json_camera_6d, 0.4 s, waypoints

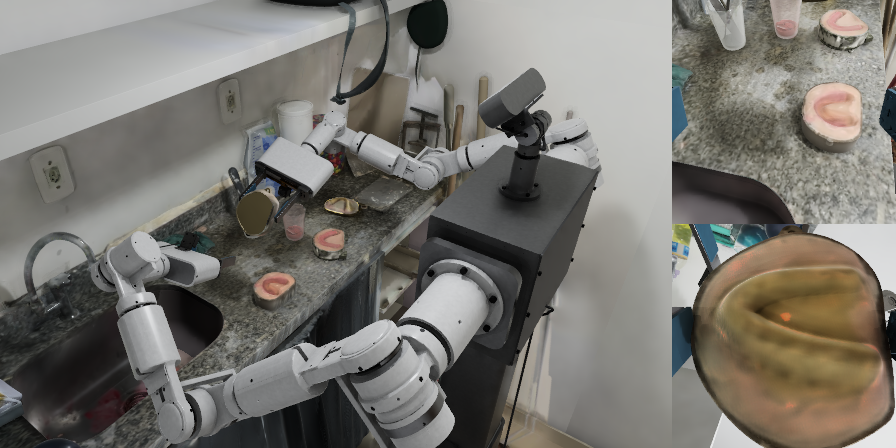R -169 -39 1227, -52 70 -48, 85 46 -25, 87. L -277 69 1207, 33 -6 94, 92 24 -31, 93. Camera 948, 0 -83 -56
{"right": {"position": [-0.169, -0.039, 1.227], "rotation": [-0.043, 0.545, 0.837, 0.851, 0.458, -0.255], "gripper": 0.087}, "left": {"position": [-0.277, 0.069, 1.207], "rotation": [0.213, -0.968, -0.131, 0.920, 0.244, -0.306], "gripper": 0.093}}

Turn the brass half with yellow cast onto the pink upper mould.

{"right": {"position": [-0.169, -0.039, 1.228], "rotation": [-0.043, 0.545, 0.837, 0.851, 0.458, -0.255], "gripper": 0.047}, "left": {"position": [-0.218, 0.021, 1.188], "rotation": [0.203, -0.822, -0.533, 0.854, 0.415, -0.314], "gripper": 0.094}}
